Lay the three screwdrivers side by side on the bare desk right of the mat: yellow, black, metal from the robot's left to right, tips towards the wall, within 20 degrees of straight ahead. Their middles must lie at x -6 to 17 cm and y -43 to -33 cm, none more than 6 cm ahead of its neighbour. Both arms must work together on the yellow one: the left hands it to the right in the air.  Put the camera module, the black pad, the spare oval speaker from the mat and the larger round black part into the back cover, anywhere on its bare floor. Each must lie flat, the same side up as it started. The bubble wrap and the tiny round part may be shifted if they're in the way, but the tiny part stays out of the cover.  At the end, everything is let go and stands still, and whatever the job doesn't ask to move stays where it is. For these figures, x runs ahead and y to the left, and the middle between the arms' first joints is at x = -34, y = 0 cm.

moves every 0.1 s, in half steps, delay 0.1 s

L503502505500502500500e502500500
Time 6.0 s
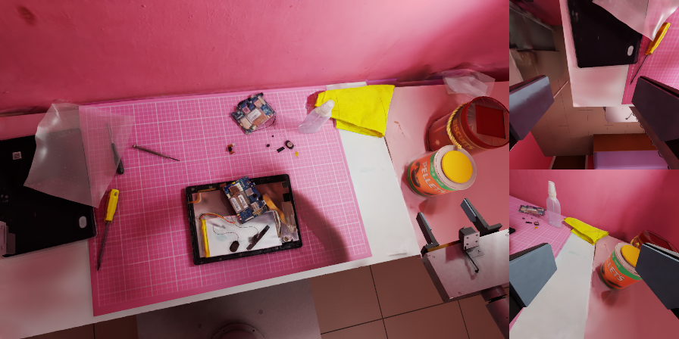C574 R619650268486538591591469527082e648625141 L417649251502600499599498515082e418623210

L514504525505510497500e503496505
L529512543507518493500e509494510
L545518560510526491500e512492512
L559524575511534492500e515490517
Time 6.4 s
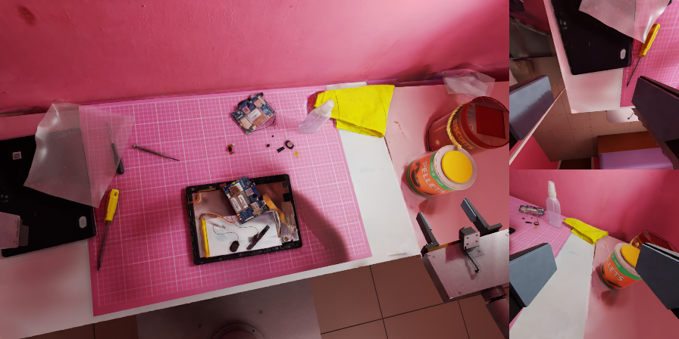C574 R619650268486538591591469527082e648625141 L422652257506600501600494505082e419623211

L571530583514538490500e519488519
L581532586516542488500e523488520
L587536587518544489500e525486522
L591538586520544489500e525484522
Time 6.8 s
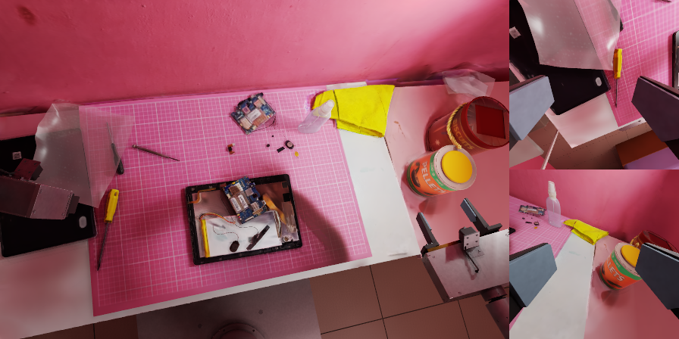C574 R619650268486538591591469527082e648625141 L441661277517598510594487469082e424620215

L592538582522542491500e527482523
L587536575521540493500e527482521
L582534566521538495500e525482520
L573530561523534496500e523482518
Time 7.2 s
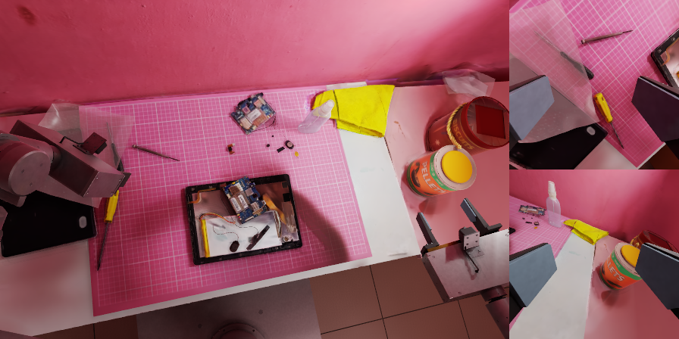C574 R619650268486538591591469527082e648625141 L460670293527594518579489440082e430617219

L563528551521530497500e522484516
L552522543518526499500e520484513
L541516537516520501500e516488511
L526512527512514500500e511492508
